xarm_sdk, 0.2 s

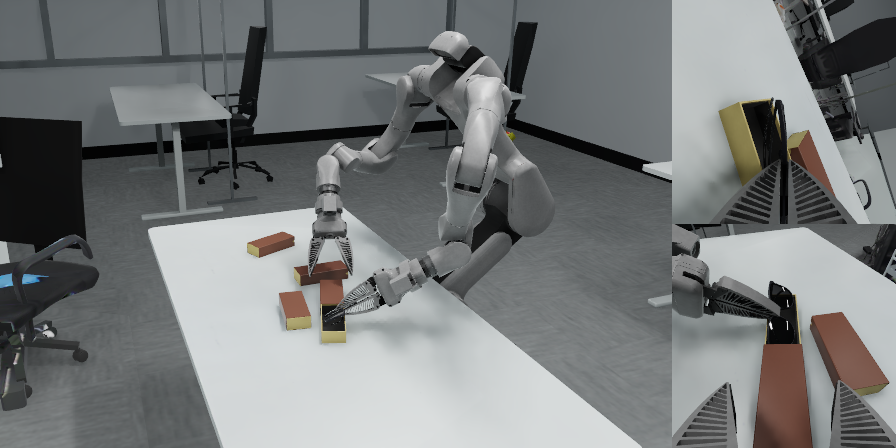R 399 56 84, 22 69 -69, 95 -31 0, 106. L 432 224 52, 87 -22 -43, 31 -43 85, 4. Camera 983 1685 861, -32 -88 -34, -94 35 0
right.set_servo_cartesian([398.8, 55.5, 84.5, -179.8, -46.2, 72.0])
right.set_gripper_position(753)
left.set_servo_cartesian([432.1, 223.8, 51.6, 117.2, -17.9, 67.2])
left.set_gripper_position(30)

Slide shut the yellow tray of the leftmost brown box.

right.set_servo_cartesian([398.7, 55.6, 84.5, -179.8, -46.1, 72.0])
right.set_gripper_position(763)
left.set_servo_cartesian([438.1, 222.8, 52.4, 120.3, -13.1, 67.8])
left.set_gripper_position(0)
